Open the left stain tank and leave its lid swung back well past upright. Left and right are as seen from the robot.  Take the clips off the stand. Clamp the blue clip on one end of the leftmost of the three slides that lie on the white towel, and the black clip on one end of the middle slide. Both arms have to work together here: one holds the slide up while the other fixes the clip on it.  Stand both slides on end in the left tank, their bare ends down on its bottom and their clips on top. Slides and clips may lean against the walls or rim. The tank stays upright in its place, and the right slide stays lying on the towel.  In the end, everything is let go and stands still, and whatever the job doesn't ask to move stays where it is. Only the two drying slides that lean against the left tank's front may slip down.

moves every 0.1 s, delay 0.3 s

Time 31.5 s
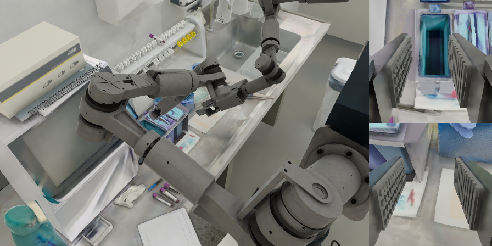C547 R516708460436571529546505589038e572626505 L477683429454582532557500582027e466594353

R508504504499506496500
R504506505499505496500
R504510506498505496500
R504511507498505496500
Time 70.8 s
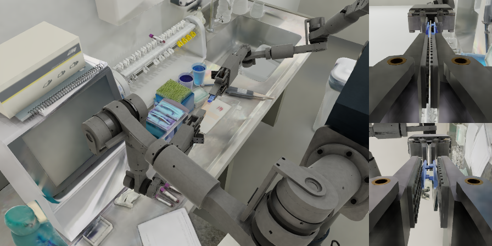C547 R524688457454500411500600500011e634676522 L516688437543500590499600500001e472615364

R499499497
R499500497
R499500498
R499500499500499500531
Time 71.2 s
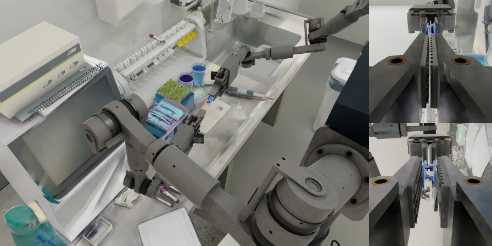C547 R524688456454500411500600500011e633676521 L516688437543500590499600500001e472615364

R500500500500499500532
R500500500500500500522
R500500500500500500505
hold
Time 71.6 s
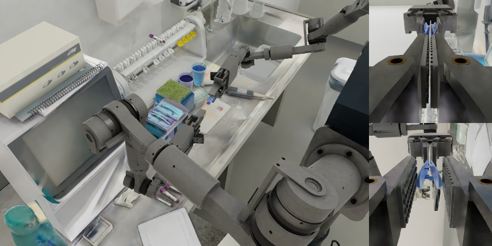C547 R524688455454500411500600500028e633676521 L516688437543500590499600500001e472615364

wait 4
R500500500500506500500 L500500500508500516500
R501500500500512500500 L500500500516500532500
R504500499500514500500 L500501499517500535500
R504501499500514500500 L500500500517500535500
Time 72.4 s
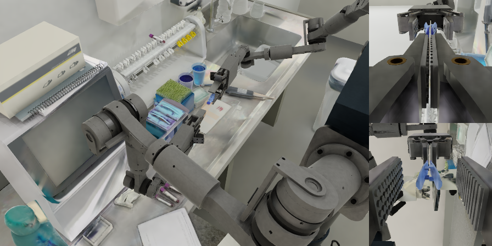C547 R523688455452500412500600500041e634677521 L516688437543500590494600503001e472615364

R504501499500513500500 L501500500517500535500
R503501499499513500500 L501500500517500535500
R503500499499513500500e530514476 L500501500517500535500
R502501498500513500500 L500501500517500535500
